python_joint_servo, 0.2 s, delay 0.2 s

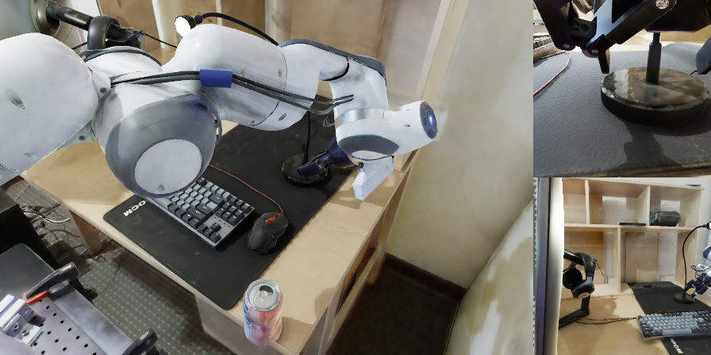R joints -27 70 5 -53 41 103 -124, 730 -136 48, 11 71 -69, 99 -15 0, 88. Camera 88 -468 616, 61 45 -65, 59 -81 -1
arm.servo_j([-0.463, 1.217, 0.084, -0.917, 0.723, 1.796, -2.159])
arm.gripper.move(0.088)

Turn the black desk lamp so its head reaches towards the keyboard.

arm.servo_j([-0.517, 1.125, 0.057, -0.972, 0.709, 1.725, -2.178])
